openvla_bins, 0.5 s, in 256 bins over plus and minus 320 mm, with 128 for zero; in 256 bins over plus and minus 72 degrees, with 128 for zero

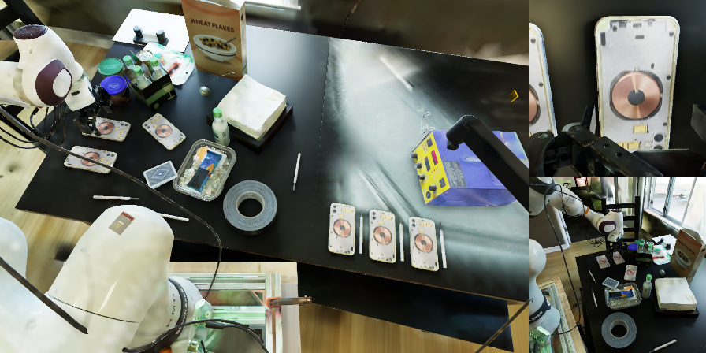R -532 -176 935, -3 43 90, 19 -88 43, 89. Camera 809, 4 -44 -90

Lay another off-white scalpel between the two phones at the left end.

157 163 106 128 128 128 197
